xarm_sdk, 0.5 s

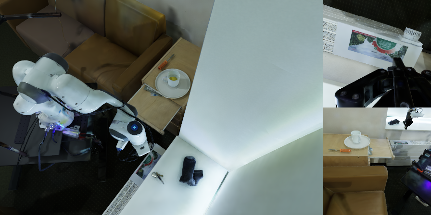R 517 -250 134, -1 0 -100, 41 91 -1, 0. Camera 626 -601 1354, 2 46 -89, 100 -6 -1
arm.set_servo_cartesian([516.8, -250.1, 134.4, -179.7, -0.2, 155.6])
arm.set_gripper_position(0)

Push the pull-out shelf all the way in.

arm.set_servo_cartesian([484.1, -186.7, 116.1, -179.7, 0.9, 168.5])
